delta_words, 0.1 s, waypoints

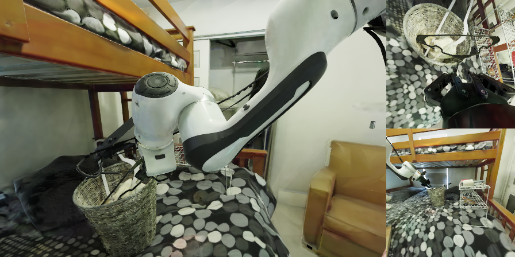R -132 242 471, -22 76 61, 43 -49 76, 31. Camera 556, 0 20 98, 100 0 0

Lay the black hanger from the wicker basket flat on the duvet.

R right 4 up 1 near 7 tipnear 1 cw 1 close 1
